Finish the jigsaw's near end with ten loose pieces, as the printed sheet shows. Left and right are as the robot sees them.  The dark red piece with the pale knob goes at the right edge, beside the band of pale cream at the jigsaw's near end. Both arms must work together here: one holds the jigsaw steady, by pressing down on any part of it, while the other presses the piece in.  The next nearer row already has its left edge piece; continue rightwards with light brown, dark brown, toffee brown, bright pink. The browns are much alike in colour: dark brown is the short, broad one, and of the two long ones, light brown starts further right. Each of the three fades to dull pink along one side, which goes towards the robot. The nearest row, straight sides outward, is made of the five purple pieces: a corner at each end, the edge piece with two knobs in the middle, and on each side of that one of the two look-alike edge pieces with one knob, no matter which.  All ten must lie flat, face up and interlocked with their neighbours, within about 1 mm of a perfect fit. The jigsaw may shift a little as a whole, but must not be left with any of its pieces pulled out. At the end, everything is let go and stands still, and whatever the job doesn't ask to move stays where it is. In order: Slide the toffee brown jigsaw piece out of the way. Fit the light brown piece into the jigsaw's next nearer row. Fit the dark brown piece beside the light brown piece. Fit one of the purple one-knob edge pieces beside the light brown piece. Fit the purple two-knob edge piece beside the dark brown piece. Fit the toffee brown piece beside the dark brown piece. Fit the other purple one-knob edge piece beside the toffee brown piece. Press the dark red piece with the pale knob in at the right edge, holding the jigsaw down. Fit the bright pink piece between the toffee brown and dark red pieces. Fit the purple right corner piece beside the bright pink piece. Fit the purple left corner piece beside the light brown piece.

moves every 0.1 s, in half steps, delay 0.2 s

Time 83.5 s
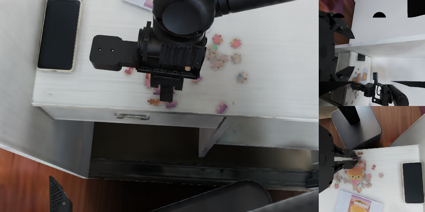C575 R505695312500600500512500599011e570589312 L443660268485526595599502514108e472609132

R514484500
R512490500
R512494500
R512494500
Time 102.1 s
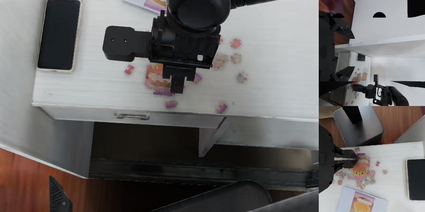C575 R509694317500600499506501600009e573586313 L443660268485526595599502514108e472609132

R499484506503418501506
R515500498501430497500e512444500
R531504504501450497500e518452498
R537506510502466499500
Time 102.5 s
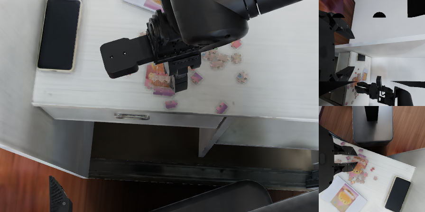C575 R509690316499600499455501589025e575577313 L443660268485526595599502514108e472609132

R536506508502476499500
R528506503502482499500
R520504506502486499500
R514502503499490498500
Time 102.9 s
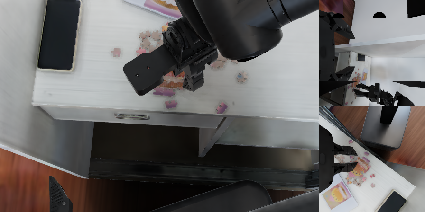C575 R515691317500600500440500580025e579572313 L443660268485526595599502514108e472609132

R512502504500488500500
R513502506502482499500
R518504503502480499500
R515502505502482499500
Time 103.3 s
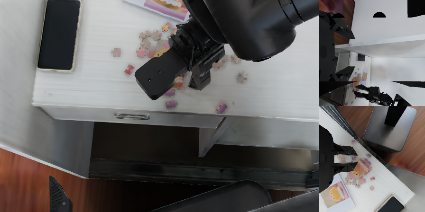C575 R517692317500600500432500573025e581570313 L443660268485526595599502514108e472609132

R511502502499490498500
R505500504
R502498506
R500498504
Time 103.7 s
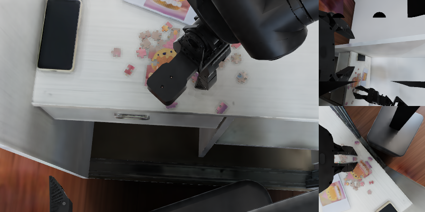C575 R518693317500600499427501568025e581569312 L443660268485526595599502514108e472609132

R500498504
R500498504
hold
hold
hold
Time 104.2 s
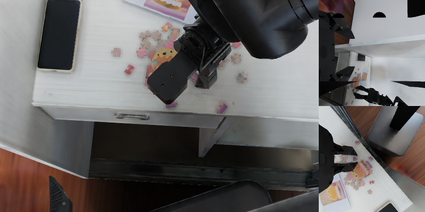C575 R518692318500600499427501568025e582569312 L443660268485526595599502514108e472609132

hold
R500506500500502500500
R502514499
R503518498500504500500
R502518499
R501518497
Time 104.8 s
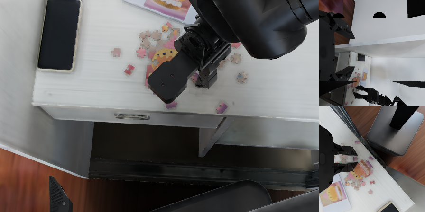C575 R519695318500600500428500570025e581570313 L443660268485526595599502514108e472609132

R498518497
R500516496
R500514496
R499510498
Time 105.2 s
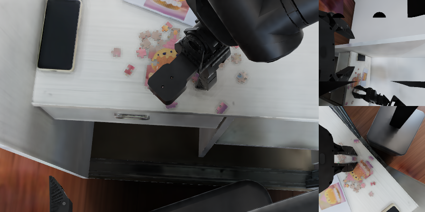C575 R519698318500600500429500570025e581572313 L443660268485526595599502514108e472609132

R499506498
R498506497500500500490
R500506496500500500490
R501506494500500500492
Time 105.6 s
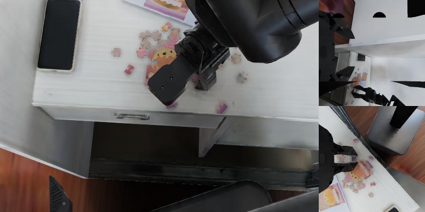C575 R519698319500600500429500570021e580572313 L443660268485526595599502514108e472609132

R503506493
R503506493
R503506493
R503506493499500498507
R503506493
R503492493
R503480493
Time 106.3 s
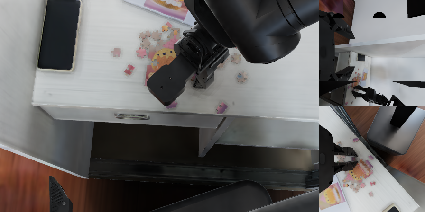C575 R518698319500600501429500570019e580572313 L443660268485526595599502514108e472609132

R501458497498518501500
R498444501501534502500
R492462503502558503500
R490486499501576502500
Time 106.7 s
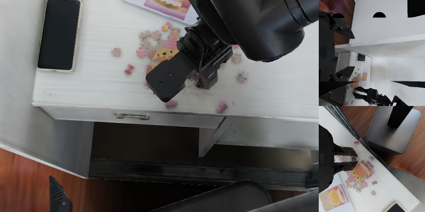C575 R520690319501600500444500583019e582573313 L443660268485526595599502514108e472609132

R493500493498582501500e495560503
R490500492497584502500e496558500
R493500497498584501500
R496502500498586501500
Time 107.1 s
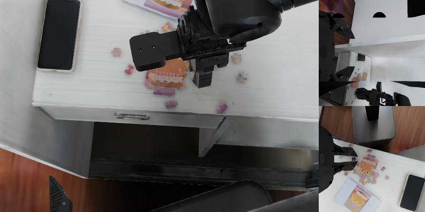C575 R520689318501600500494500600019e583579313 L443660268485526595599502514108e472609132

R499504498498586501500
R501504502498586501500
R506506498497586499500
R507506496499584498500
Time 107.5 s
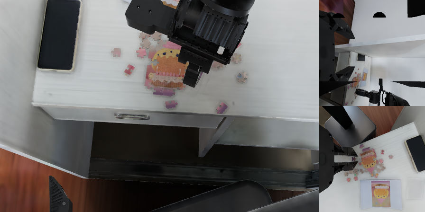C575 R518689319499600500561500579019e588587312 L443660268485526595599502514108e472609132

R505506492499584498500
R502504489498582501500
R492506479498562501500
R481512467498544501500
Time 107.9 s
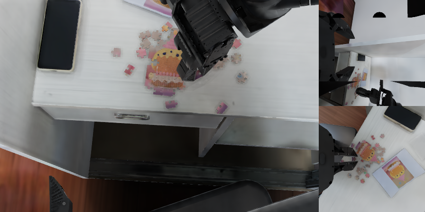C575 R519689319500600501594500535019e593591310 L443660268485526595599502514108e472609132

R472512461498532501500
R474512462496522500500
R475510468497516499500
R482508476500514500500
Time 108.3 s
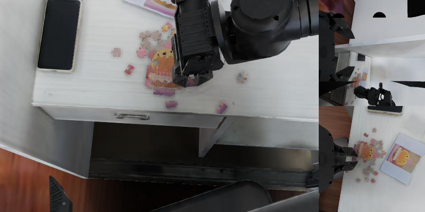C575 R515691314500600500600500508019e594596309 L443660268485526595599502514108e472609132

R487504480498508501500
R490504485498510501500
R489502486500514500500
R488504481498514501500
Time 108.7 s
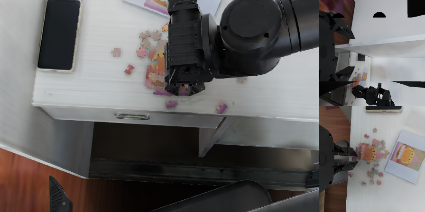C575 R512693311500600501600500497019e591599309 L443660268485526595599502514108e472609132

R486504483498512501500
R488504484498514501500e484504501
R490502485498508501500
R497500492
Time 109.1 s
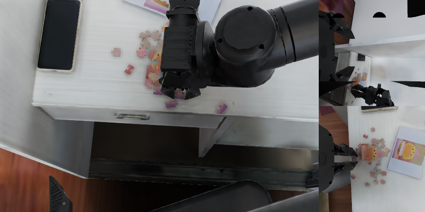C575 R510693308499600500599501487019e590600308 L443660268485526595599502514108e472609132

R498500497
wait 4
R502504506
R500508512
R502510515
